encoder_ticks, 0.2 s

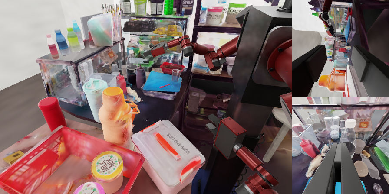R joints 136 -82 44 86 -7 -64 -131, 609 -315 259, 91 6 -41, 5 -100 -4, 0. L joints -56 -45 154 -116 149 36 -52, 182 162 157, 60 -80 1, -3 -4 -100, 43. Camera 307 770 675, 22 -79 -57, -96 -26 -1
3590,1120,2550,3030,1969,1317,561,0,1407,1533,3797,727,3739,2452,1456,43

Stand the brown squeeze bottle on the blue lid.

3568,1128,2546,3033,1958,1340,561,24,1407,1533,3797,727,3739,2452,1456,42
